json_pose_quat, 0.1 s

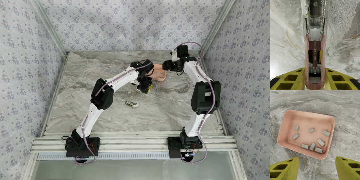R 464 -237 155, 51 26 -82, 8 -96 -26, 49. L 331 -101 80, -8 -37 -92, 86 -50 13, 22. Camera -172 -6 948, 50 0 -86, -1 -100 0
{"right": {"position": [0.464, -0.237, 0.155], "rotation": [0.138, -0.953, -0.001, -0.269], "gripper": 0.049}, "left": {"position": [0.331, -0.101, 0.080], "rotation": [0.147, 0.857, 0.478, -0.126], "gripper": 0.022}}

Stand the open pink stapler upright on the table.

{"right": {"position": [0.459, -0.250, 0.129], "rotation": [0.071, -0.968, -0.020, -0.238], "gripper": 0.050}, "left": {"position": [0.312, -0.088, 0.057], "rotation": [0.095, 0.849, 0.498, -0.146], "gripper": 0.011}}
